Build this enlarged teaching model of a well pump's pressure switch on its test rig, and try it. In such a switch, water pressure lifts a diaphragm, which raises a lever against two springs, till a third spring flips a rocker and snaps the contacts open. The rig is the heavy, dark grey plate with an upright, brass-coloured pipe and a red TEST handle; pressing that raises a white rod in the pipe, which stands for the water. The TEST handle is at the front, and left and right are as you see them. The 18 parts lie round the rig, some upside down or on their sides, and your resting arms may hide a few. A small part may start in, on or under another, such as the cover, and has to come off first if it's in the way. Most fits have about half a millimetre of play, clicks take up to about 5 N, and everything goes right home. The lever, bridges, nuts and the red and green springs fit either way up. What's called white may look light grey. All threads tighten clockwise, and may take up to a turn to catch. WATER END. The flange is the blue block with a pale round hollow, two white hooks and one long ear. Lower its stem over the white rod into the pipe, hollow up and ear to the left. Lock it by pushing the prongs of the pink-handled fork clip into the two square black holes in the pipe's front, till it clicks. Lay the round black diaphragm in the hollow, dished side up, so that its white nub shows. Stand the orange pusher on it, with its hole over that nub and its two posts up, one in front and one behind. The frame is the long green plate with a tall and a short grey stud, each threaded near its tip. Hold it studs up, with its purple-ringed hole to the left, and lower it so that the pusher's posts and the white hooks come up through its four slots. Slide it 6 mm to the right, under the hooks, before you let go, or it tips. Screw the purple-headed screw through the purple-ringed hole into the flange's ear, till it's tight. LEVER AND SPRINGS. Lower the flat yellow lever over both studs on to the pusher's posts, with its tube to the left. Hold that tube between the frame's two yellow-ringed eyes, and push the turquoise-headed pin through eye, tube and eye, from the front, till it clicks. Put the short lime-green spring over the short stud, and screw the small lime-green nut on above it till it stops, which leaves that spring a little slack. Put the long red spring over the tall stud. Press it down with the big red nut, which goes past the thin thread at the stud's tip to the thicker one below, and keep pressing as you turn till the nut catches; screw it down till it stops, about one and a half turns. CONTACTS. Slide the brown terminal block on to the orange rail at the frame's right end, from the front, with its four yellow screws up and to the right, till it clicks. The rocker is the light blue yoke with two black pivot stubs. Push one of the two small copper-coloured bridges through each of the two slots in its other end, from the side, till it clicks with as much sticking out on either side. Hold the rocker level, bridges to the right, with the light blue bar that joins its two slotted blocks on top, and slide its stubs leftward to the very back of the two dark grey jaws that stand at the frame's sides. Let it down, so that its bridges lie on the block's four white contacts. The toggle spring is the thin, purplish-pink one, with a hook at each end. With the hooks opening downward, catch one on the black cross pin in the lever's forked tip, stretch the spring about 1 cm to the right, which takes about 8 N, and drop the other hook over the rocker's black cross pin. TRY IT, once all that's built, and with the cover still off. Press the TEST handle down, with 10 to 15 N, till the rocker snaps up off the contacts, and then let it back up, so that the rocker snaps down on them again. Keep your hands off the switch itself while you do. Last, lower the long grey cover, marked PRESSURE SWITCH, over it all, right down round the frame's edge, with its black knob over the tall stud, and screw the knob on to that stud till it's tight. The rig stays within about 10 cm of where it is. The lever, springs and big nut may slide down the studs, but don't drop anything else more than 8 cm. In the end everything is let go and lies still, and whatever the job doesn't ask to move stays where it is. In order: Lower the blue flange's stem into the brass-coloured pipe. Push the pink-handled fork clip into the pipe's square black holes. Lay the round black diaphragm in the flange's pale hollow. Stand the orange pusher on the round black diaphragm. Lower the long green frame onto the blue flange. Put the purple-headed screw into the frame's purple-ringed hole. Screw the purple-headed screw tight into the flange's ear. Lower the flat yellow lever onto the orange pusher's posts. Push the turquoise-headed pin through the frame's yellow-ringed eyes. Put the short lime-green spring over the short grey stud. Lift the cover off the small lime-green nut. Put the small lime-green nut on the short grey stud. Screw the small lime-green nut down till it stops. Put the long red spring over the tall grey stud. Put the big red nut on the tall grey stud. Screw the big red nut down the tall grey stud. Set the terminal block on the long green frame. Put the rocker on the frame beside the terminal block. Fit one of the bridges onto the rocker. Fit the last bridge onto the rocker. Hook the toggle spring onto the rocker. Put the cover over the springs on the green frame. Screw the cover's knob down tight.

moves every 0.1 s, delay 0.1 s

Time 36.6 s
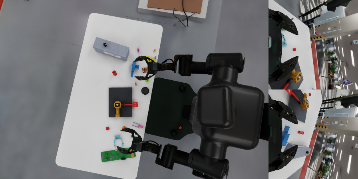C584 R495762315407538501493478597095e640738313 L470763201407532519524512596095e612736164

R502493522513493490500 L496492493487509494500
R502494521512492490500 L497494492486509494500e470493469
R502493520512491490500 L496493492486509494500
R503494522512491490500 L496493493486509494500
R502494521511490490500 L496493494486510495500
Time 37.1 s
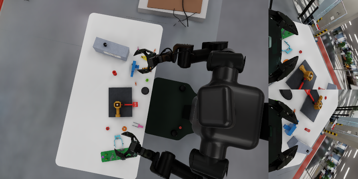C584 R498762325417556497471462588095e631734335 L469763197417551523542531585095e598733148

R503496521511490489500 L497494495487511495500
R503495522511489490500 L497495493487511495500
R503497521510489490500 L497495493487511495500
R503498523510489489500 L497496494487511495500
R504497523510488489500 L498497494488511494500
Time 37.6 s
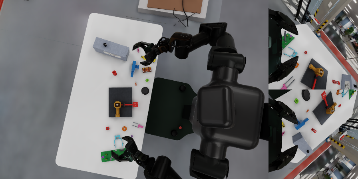C584 R500761335431573494446455571095e622720356 L469761193429566524562543566095e580723134

R504498522509488490500 L498499493488512494500
R504498522508488490500 L497498492488512494500
R504498523508487490500 L498499492488512493500
R503497524508487490500 L497498491488512494500
R504498524507487490500 L497499491489513494500
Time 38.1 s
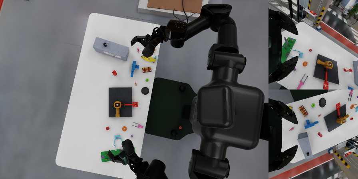C584 R503761343447584491425458551095e616703369 L469761190442578524578546543095e566707125

R505499523506487490500 L498500491490513493500
R505500523505487490500 L498499490490512492500
R504500520504488491500 L497499491491511493500
R502500516503492494500 L496498493494507496500
R500500508502497498500 L498499493494508495500
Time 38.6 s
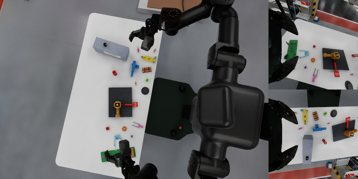C584 R505760354466594489408470524095e611689374 L468761186459589520591539513095e555690122

R500500503 L499499492493512493500
L497499490493512492500
L497499490493510492500
L497499494495506494500
L497499495496506494500
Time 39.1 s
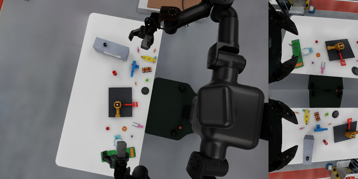C584 R505760355468594489407470522095e610689375 L469760182476596515596526491095e551690123

L498499494496508492500
L497498493496507493500
L497498496498503497500
L498499499
L499500500
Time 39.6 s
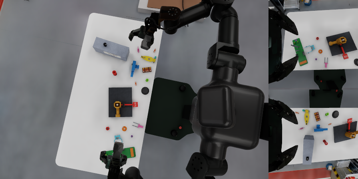C584 R505760355468594489407470522095e610689375 L468760180487598512597515480095e547693126

hold
hold
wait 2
R498502496500505507494
R497505492500509513494
R502508487498510513494
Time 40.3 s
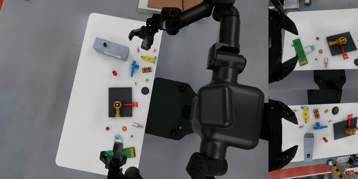C584 R504760355459591492411463527093e613688374 L468760180487598512597515480095e547693126

R501509487496512513500
R500509486494513511500
R499508485494513510500
R498508485492514509500
R498508484490514507500
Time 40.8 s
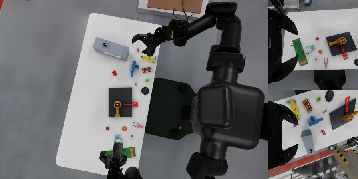C584 R503764350439579498431448550088e622701368 L468760180487598512597515480095e547693126

R497507485489515505500
R497508484489515504500
R496507483488514503500
R496507483487514501500
R495506486488514499500
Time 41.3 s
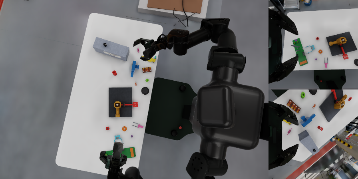C584 R502768344434575502452456576088e622719357 L468760180487598512597515480095e547693126

R495505485488514498500
R494504485488514496500
R494504484488513494500
R493505488488510496500
R495502492494508495500
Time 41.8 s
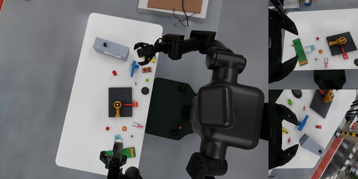C584 R501771338440580502470475592088e610732347 L468760180487598512597515480095e547693126

R498502496496511491500e464468538
R498499497495514486500e451465538
R500497494491518482500e443470528
R501495492490520479500e439464529
R501492492489522475500e438457530
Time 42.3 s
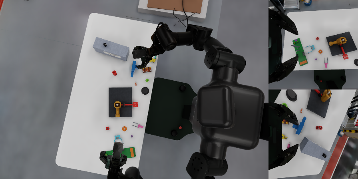C584 R499777333448585501478486597088e600728352 L468760180487598512597515480095e547693126

R502491496489523472500e435451529
R504493502491525468500e435449524
R506497507494524466500e435450517
R507501510496522465500e438455508
R505503511499518469500e445462499
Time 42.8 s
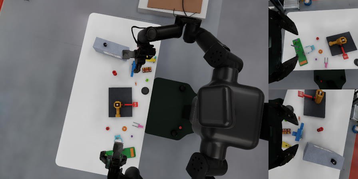C584 R499777325475597496497503600088e580716358 L468760180487598512597515480095e547693126

R500504508501512477500e455472492
R498504501501505487500
R499504497500504489500
R499504494499505487500
R498503496500504488500
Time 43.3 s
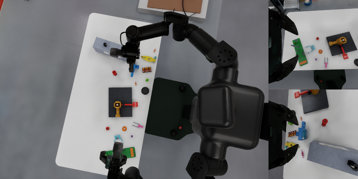C584 R500778327507600497514502599088e562705355 L468760180487598512597515480095e547693126

R498501500501502494500
R499501502
hold
hold
hold
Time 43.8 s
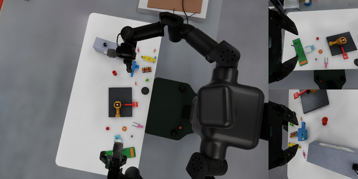C584 R500779326517598497518500598088e555701351 L468760180487598512597515480095e547693126

R501507499
R502512499
R503513498
R502510498e499493503
R501507498e498488504
R501505505
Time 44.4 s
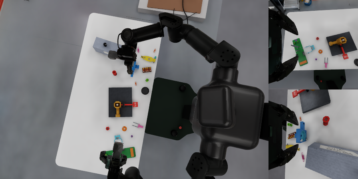C584 R501784324517598496518501598088e555701351 L468760180487598512597515480095e547693126

R502506502
R502507501
R502508500e498493502
R500505499e497490503
R500500504
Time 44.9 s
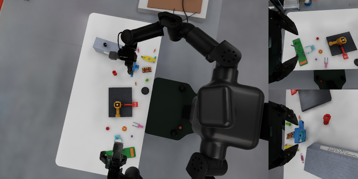C584 R501788325517598496518501598088e554699351 L468760180487598512597515480095e547693126

R500500502
hold
hold
hold
R500500501500500500460
R500500501500500500460
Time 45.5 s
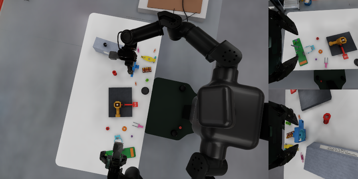C584 R501788325517598497517500598086e554697351 L468760180487598512597515480095e547693126

R500500501501500500460
R500500500500500500460
R501500500500500500460
R500500500500500500460
hold
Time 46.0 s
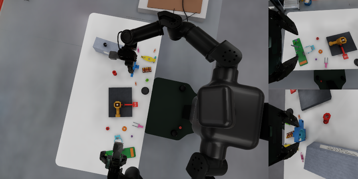C584 R501788325517598497518500598072e555697352 L468760180487598512597515480095e547693126

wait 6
R503488498500500504490
R505477495500499507490
R508480489499498512490
R509488483499497517490
R511492481500497518490e542495526
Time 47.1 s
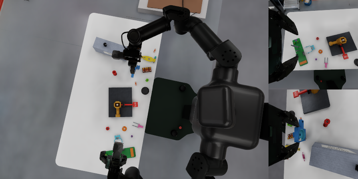C584 R502782323507600497517502599072e562695359 L468760180487598512597515480095e547693126

R509491478500497518490e537495520
R507491477500496518490
R505492476500497518490
R502491475500498518490
R501492474500497517490
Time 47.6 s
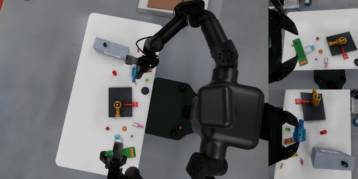C584 R505778312469595497511506599072e581695369 L468760180487598512597515480095e547693126

R498492473500497517490
R497493472500498517490
R497495470501498517490
R495495470501498517490
R493495466500498517490
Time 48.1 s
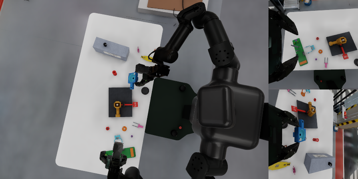C584 R500773299438579498505507600072e587701369 L468760180487598512597515480095e547693126

R490495466501499517490
R489496465501499515490
R487497467501499514490e495533478
R490498479501499510490e499524484
R489498480500500509490
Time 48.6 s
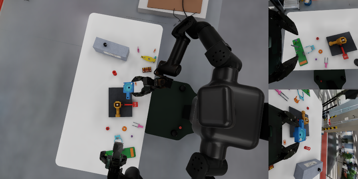C584 R494769284419558497500505600072e585714361 L468760180487598512597515480095e547693126

R482494476501500513490
R486497475501499511490
R486499477501500510490
R481496474501501511490
R482497471501500511490
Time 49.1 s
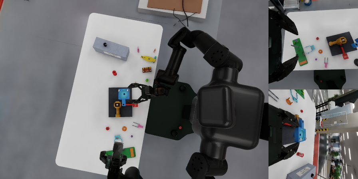C584 R486767272409540497499504600072e581724351 L468760180487598512597515480095e547693126

R482497475502500510490
R484499479502500508490e496516474
R486498482501500507490e498514478
R488499487500501505490
R489497490500501505490
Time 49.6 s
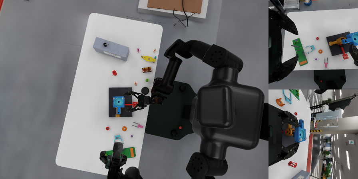C584 R478765258403523498498501600072e577733337 L468760180487598512597515480095e547693126

R493497493500500504490
R496503496
R498506497
R498506497500500501490
R498505497500500502490
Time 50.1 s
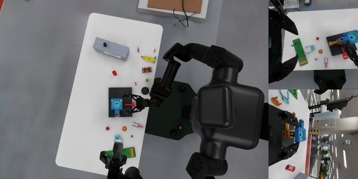C584 R475766255402519498498501600072e576735332 L468760180487598512597515480095e547693126

R498506497
R498507496501500501490
R499503497
hold
hold
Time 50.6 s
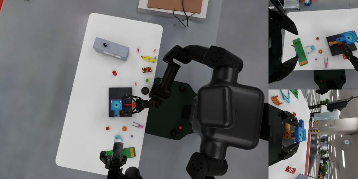C584 R474769254402518498498500600072e576736330 L468760180487598512597515480095e547693126

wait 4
R500500501
R501501502
R501504502
R501507502
R500507501
R500506500
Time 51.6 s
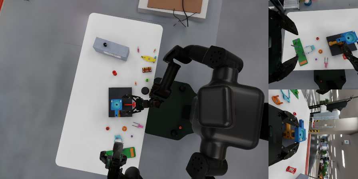C584 R474770254401517498498500600072e576737329 L468760180487598512597515480095e547693126

R500506499
R500507500
R500507500
R500507500
R500508500
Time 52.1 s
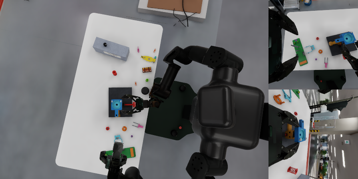C584 R474773254401517498498500600072e576737328 L468760180487598512597515480095e547693126

R500508500
R500500500500500500490
hold
hold
hold
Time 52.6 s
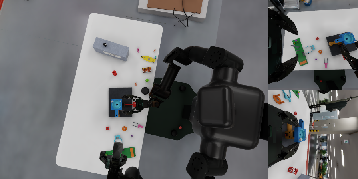C584 R474773254401516499499500600072e577738328 L468760180487598512597515480095e547693126

hold
R501501500
R502501500
R501502499
R501502499
R500503499
R499503499
R499502499
R499500500
R500500501
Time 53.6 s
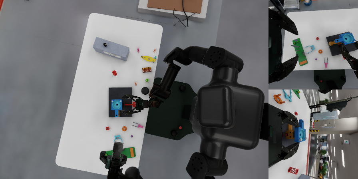C584 R474774254401516498498500600072e577738327 L468760180487598512597515480095e547693126

hold
R501500501
R502500501
R501501500
R500502500
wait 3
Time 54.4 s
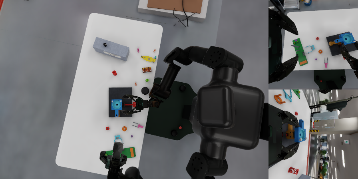C584 R474774254401516498498500600072e577738327 L468760180487598512597515480095e547693126

hold
R500503500
R500506500
R500505500
R500506500
R500507500
R500506500
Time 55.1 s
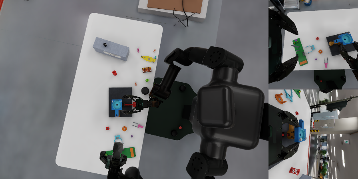C584 R474777254401516498498501600072e577738326 L468760180487598512597515480095e547693126

R500505500
R500507500
R500500500500500500490
hold
hold
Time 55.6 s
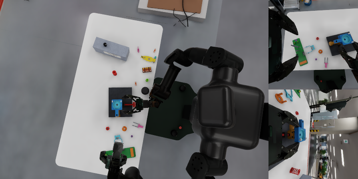C584 R474777254401515499499501600072e578739326 L468760180487598512597515480095e547693126

hold
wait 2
R500499500500498500490
R500502500
R500505500
R500506500
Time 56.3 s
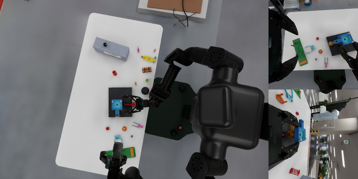C584 R474777254401515497497501600072e578739326 L468760180487598512597515480095e547693126

R500500500
R500500500500500500490
hold
hold
hold
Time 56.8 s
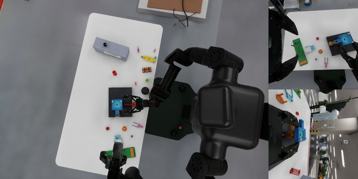C584 R474778255401515497497501600072e578739326 L468760180487598512597515480095e547693126

hold
R499500499
R498500498501500499490
R498501499
R498499501
R499499502
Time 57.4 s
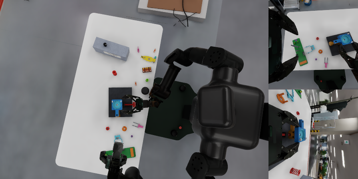C584 R474778254401516498498500600072e578739326 L468760180487598512597515480095e547693126

R500499503
R501499502
R502499501
R502499500
R502500498
R500500500
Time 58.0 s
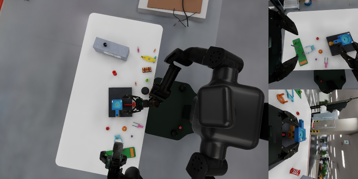C584 R474778254401516497497500600072e578739326 L468760180487598512597515480095e547693126

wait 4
R500501500501499500490
R500502500
R500503500
R500504500
R500505500
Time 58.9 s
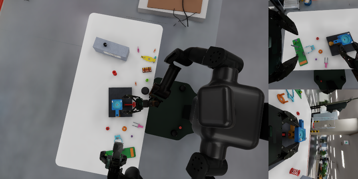C584 R474778254401515497497500600072e578739326 L468760180487598512597515480095e547693126

R500506500
R500500500500500500490
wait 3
R499501500
R497501501500500499490
R499501502
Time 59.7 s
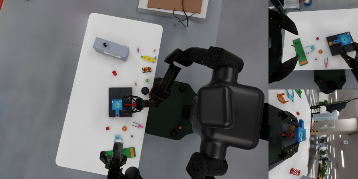C584 R474779254401515497497500600072e578739326 L468760180487598512597515480095e547693126

R500500500
hold
hold
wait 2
R500499500
R500500500
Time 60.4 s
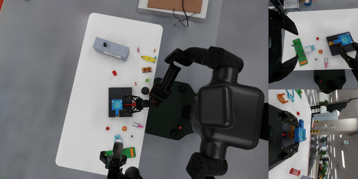C584 R474779254401516497497500600072e578739326 L468760180487598512597515480095e547693126

R500501500
R500502500
R500504500
R500505500
R500505500
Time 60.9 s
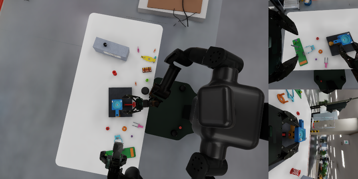C584 R474779254401515497497501600072e578739326 L468760180487598512597515480095e547693126

R500500500
R500500500500500500490
hold
hold
hold
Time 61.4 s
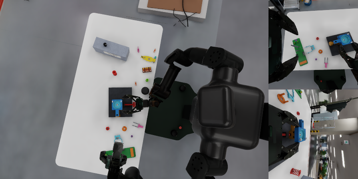C584 R474779254401515497497501600072e578739326 L468760180487598512597515480095e547693126

hold
R500500500500500500514 L500500500500500500460
R500500500500500500512 L500500500500500500460
R500500500500500500510 L500500500500500500460
R500500500500500500505 L500500500500500500460
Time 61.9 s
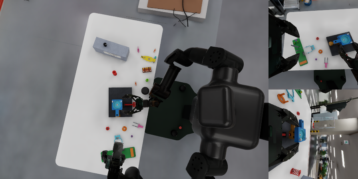C584 R474779254401515497497501600080e578739326 L468760180487598512597515480067e547693126

L500500500500500500471
L500500500500500500481
L500500500500500500491
hold
hold
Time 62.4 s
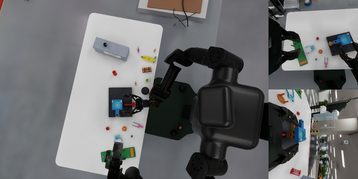C584 R474779254401515497497501600083e578739326 L468760180487598512597515480031e547693126

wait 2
R514498502501499500500 L508505506499508501500
R528495504503499500500 L516510511497515502500
R522498510510496499500 L522514512496518502500
R509498514515493498500 L523514513497519502500
R501494520517492499500 L522514512497518501500
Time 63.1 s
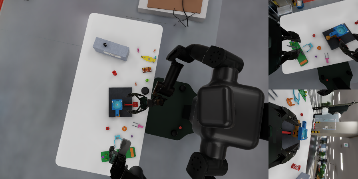C584 R481778257402516495493491599083e581737333 L474763185486598511590518459031e549691124

R502494518516492500500 L522514511496518501500
R503495518516492500500e502483526 L522513512496518502500
R503495518517491500500 L522513512497518502500
R501494520517492501500 L522514513497519501500
R501494519517492501500 L522514512496519501500
